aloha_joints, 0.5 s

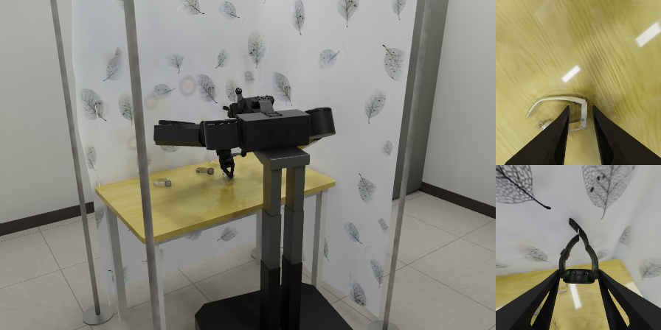R joints -64 16 55 -94 -28 -50 72, 718 -75 278, 88 8 -48, 8 -100 -1, 56. L joints 77 -22 -99 80 65 -42 -54, 537 21 25, -7 -24 -97, -96 27 0, 35. Torso joints 120. Base. Camera -1331 666 794, 87 -34 -34, -37 -93 0
[1.348, -0.376, -1.731, 1.402, 1.143, -0.741, -0.946, 0.35, -1.121, 0.280, 0.958, -1.640, -0.485, -0.879, 1.265, 0.56, 0.120, 0.000, 0.000, 0.000]

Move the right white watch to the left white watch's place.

[1.345, -0.372, -1.731, 1.399, 1.140, -0.740, -0.944, 0.00, -1.121, 0.280, 0.958, -1.640, -0.485, -0.879, 1.265, 0.37, 0.120, 0.000, 0.000, 0.000]
